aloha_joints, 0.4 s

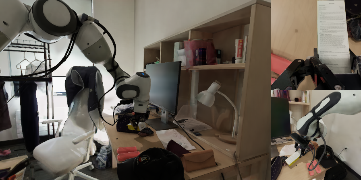R joints 12 38 -2 -100 37 149 63, 698 156 110, 18 34 -92, 97 9 22, 52. Camera 243 -501 432, 54 83 -12, 84 -54 1
[0.203, 0.671, -0.040, -1.753, 0.646, 2.594, 1.101, 0.58]

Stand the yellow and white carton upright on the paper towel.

[0.347, 0.623, -0.155, -1.802, 0.411, 2.749, 1.033, 0.13]
